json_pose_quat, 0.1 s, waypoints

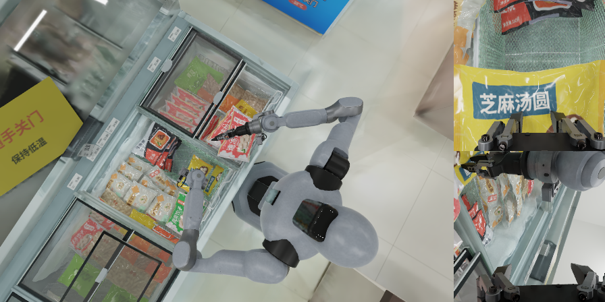R 451 -104 506, 68 68 -26, -2 37 93, 80. L 467 123 221, 16 1 -99, 2 -100 0, 37. Camera 320 21 1627, 4 -9 -99, -85 -52 2
{"right": {"position": [0.451, -0.104, 0.506], "rotation": [0.307, 0.199, 0.769, 0.524], "gripper": 0.080}, "left": {"position": [0.467, 0.123, 0.221], "rotation": [0.003, -0.997, -0.011, -0.082], "gripper": 0.037}}

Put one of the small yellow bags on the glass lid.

{"right": {"position": [0.451, -0.104, 0.507]}, "left": {"position": [0.492, 0.122, 0.309], "rotation": [-0.003, -0.995, 0.024, -0.092], "gripper": 0.000}}
